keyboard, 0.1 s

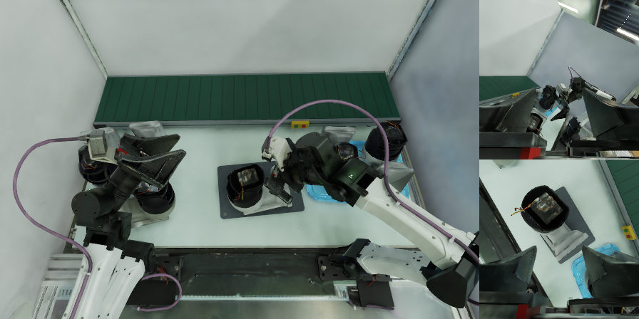R 91 738 378, -63 66 42, 45 -14 88, 86. L -151 535 352, 65 -49 58, 31 -53 -79, 87. Camera 951, -2 86 51, 100 2 0

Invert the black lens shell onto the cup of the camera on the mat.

R> a3 w4 k1 q3 l2
